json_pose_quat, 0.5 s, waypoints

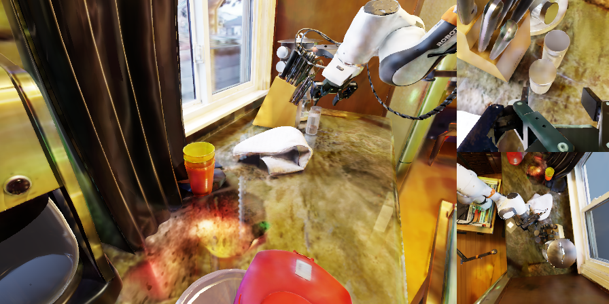R 513 -222 142, 42 -41 -81, -73 -69 -2, 66. Camera 207 594 376, 61 -63 -48, -72 -69 -1
{"arm": {"position": [0.513, -0.222, 0.142], "rotation": [0.112, 0.872, -0.379, 0.288], "gripper": 0.066}}

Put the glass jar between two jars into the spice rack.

{"arm": {"position": [0.554, -0.247, 0.082], "rotation": [0.116, 0.886, -0.341, 0.294]}}
